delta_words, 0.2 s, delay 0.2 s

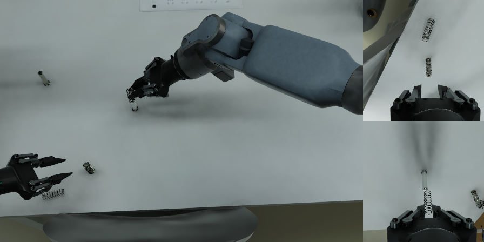R -118 863 415, -71 70 -3, 0 -4 -100, 15. L -255 858 231, 60 71 38, -54 0 84, 34. Camera 968, 0 93 37, 100 0 0

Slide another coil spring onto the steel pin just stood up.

R down 1 away 2 tipaway 2 ccw 3 tipright 1 close 15 L right 0 tipaway 0 open 1
